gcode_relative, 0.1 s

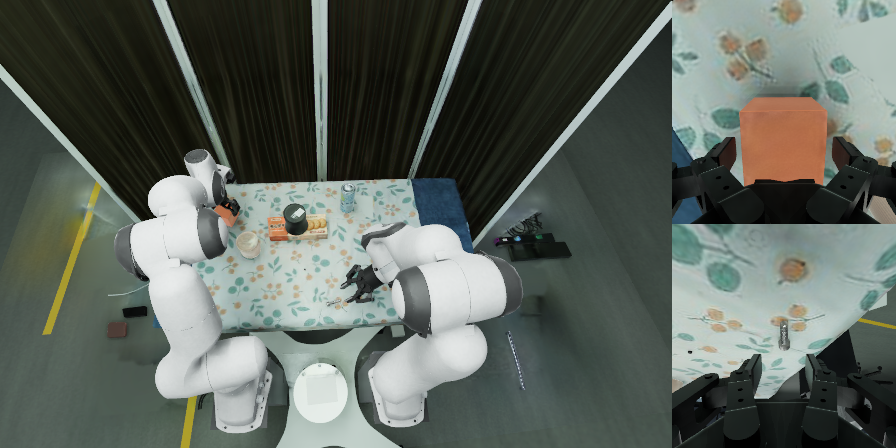R 254 -96 72, -21 68 -70, -95 -30 0, 40. L 598 367 62, 0 0 -100, -35 -94 0, 85. Camera -106 -23 1238, 47 -3 -88, -3 -100 2

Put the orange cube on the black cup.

T1 G91 G1 X0.0 Y0.0 Z0.0 A0.0 B0.0 C0.0 S40.3
T2 G91 G1 X-0.1 Y0.0 Z-2.7
